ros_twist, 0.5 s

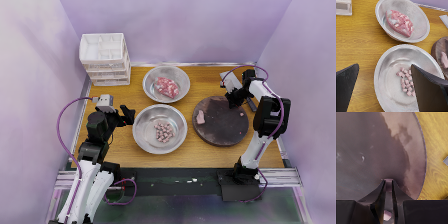R 391 -326 55, 23 34 -91, 79 -62 -3, 9. L 251 236 247, 94 -25 -25, -17 -94 30, 86. Camera -169 45 965, 50 -1 -87, -1 -100 0

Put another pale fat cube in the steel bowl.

right_twist: {linear: {x: -0.036, y: 0.117, z: 0.080}, angular: {x: 0.03, y: 0.02, z: -0.02}}
right_gripper: {position: 0.000}
left_twist: {linear: {x: 0.000, y: 0.000, z: 0.000}, angular: {x: 0.00, y: 0.00, z: 0.00}}
left_gripper: {position: 0.086}
